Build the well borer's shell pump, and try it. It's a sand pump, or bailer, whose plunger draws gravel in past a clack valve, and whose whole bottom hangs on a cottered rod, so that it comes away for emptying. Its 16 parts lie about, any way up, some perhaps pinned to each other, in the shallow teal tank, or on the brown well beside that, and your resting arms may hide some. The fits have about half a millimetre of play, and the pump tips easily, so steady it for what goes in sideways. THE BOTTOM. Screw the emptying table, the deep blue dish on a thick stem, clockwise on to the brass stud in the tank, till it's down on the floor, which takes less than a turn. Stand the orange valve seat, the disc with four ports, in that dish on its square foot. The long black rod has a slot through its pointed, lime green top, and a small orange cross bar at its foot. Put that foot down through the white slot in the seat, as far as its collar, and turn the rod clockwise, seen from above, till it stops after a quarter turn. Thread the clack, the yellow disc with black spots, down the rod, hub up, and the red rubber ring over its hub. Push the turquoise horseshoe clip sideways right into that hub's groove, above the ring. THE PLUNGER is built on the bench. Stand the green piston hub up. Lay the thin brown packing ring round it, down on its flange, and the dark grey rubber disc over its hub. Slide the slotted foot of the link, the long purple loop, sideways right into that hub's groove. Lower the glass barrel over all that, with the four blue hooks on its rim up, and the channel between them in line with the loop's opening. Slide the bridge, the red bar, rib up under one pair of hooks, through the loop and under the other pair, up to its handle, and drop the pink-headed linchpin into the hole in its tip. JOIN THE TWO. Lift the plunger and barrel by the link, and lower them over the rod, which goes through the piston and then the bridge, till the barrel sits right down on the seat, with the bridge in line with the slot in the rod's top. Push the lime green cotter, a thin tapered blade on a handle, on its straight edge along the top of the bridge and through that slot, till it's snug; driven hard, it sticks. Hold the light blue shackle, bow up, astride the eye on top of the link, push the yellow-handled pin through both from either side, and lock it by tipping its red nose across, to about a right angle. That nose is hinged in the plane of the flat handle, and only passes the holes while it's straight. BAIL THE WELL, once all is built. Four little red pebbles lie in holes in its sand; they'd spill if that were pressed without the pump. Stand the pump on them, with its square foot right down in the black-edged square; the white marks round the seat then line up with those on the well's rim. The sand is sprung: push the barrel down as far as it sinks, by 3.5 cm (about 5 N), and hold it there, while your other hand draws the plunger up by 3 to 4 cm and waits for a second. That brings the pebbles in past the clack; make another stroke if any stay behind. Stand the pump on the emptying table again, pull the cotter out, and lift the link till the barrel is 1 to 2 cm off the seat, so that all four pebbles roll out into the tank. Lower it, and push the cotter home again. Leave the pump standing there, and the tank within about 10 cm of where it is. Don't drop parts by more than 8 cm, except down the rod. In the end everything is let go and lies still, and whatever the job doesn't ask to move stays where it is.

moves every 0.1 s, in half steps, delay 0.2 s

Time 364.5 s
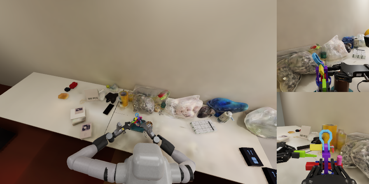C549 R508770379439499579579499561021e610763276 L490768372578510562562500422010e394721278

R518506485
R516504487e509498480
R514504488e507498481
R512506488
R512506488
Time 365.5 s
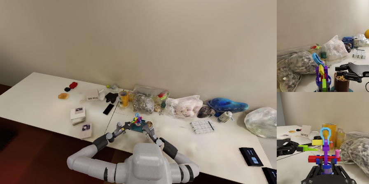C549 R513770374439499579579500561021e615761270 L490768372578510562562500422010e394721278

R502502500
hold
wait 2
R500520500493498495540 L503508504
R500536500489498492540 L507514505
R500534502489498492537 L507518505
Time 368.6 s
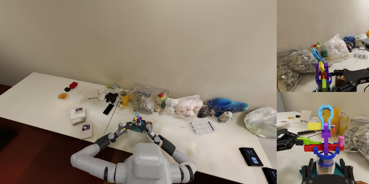C549 R508784380438518577578500563070e610763276 L493774374577510563564499423010e396725281

R488502514
R488502512
R490502512
R491502508
R491502508
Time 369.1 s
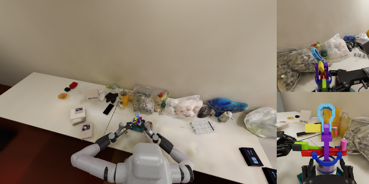C549 R506785384438517577578500563070e607764279 L493774374577511563563499423010e397726282

R491502509
R493502507
R496500503500500502483
R498500500500500502483
R500502500500500500489
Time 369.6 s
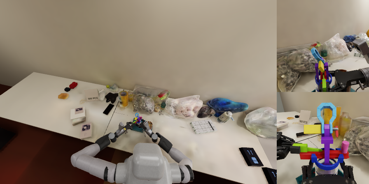C549 R504785385438517577578500563064e605765281 L493774374577511563563499423010e397726282

R500502500500500500492
R500502500500500500492
R500502500500500500492
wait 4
L502500502
L505500505
L507500507
L505500507
L503500508
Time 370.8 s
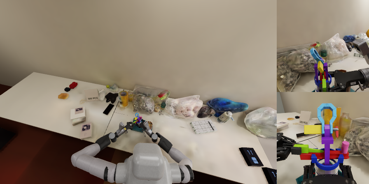C549 R504785386438516577578500563062e605765281 L495774375577511563563499422010e397726282

L503500508500498502491
L504500510
L506500509
L501500508
L497500507
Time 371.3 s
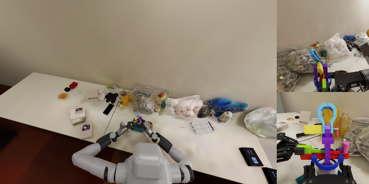C549 R504785386438516577578500563062e605765281 L497774375577511563563499422010e398727283

L495500505
L495500505
L495500505
L495500505
L495500505
L495500505
L495500505
L497500505
L497500505
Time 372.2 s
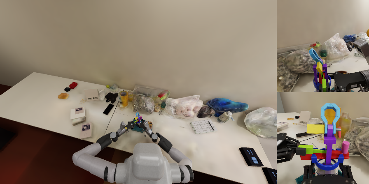C549 R504785386438516577578500563062e605765281 L497774376577511563563500422010e398727284

L496500503
L496500503
L496500503
L496500503
L496500503
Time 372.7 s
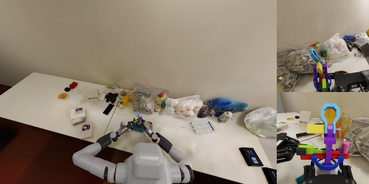C549 R504785386438516577578500563062e605765281 L497774376577511563563500423010e398727283

L496500503
L494500501
L492500499
L489500498
L489500496
L489500496
L491500495
L500500488
L505498483
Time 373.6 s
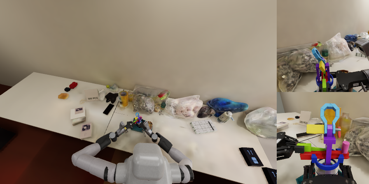C549 R504785386438516577578500563062e605765281 L493774376575512565565500424010e397726282

L508498485
L512498486
L514498486
L514498488
L514498488
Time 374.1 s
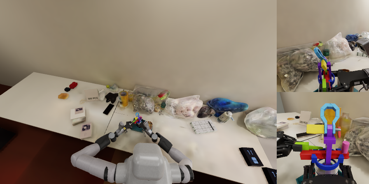C549 R504785386438516577578500563062e605765281 L492774376575512565565500424010e397725282

L512498488
L511500490
L507500493
L503500495
hold
hold
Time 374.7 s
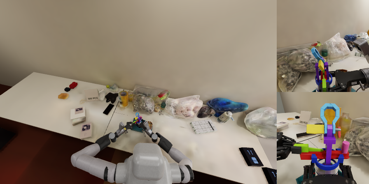C549 R504785386438516577578500563062e605765281 L494774374576511564564500423010e397726282

hold
hold
L503500504
L503500506
L501500504
L499500504
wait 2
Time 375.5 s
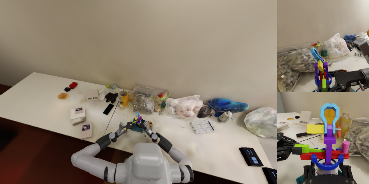C549 R504785386438516577578500563062e605765281 L494774375577511563564500423010e397726282

L499500504
L499500504
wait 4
L503500504
L505500503
L507500503
L505500505
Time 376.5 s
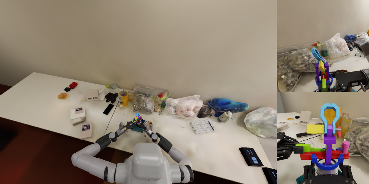C549 R504785386438516577578500563062e605765281 L495774376577511563564500423010e397726283

L503500504
hold
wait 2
L507500503
L511500508
L514500510
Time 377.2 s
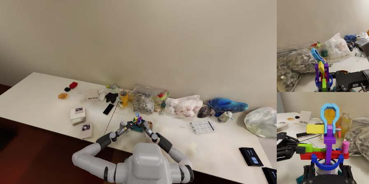C549 R504785386438516577578500563062e605765281 L496774376576511563564500423010e398727284

L514500510
L509500507
L507500505
L507500505498498500491
L509500505
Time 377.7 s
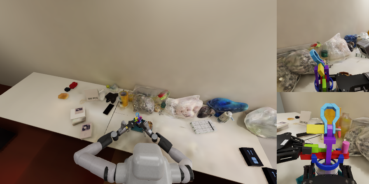C549 R504785386438516577578500563062e605765281 L498774378576511563564500423010e399728286

L509500505
L509502505
L507502505
L505500503
hold
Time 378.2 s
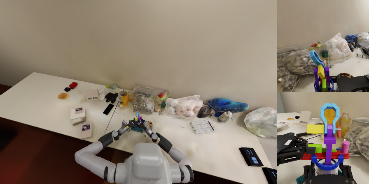C549 R504785386438516577578501563062e605765281 L500774380576512564565499424010e400729287

hold
hold
L502500500500500500514
L502500500500500500510
L502500500500500500507
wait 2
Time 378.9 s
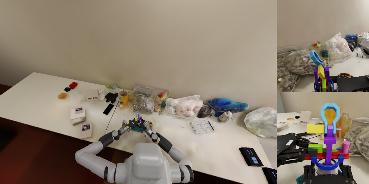C549 R504785386438516577578500563062e605765281 L500774380576512564565499424020e399729286

hold
L488494490
L474490478
R500500500500500500514 L456488465
R500500500500500500510 L448486456
R509492492502500500507 L444486452
R514484488 L448488454
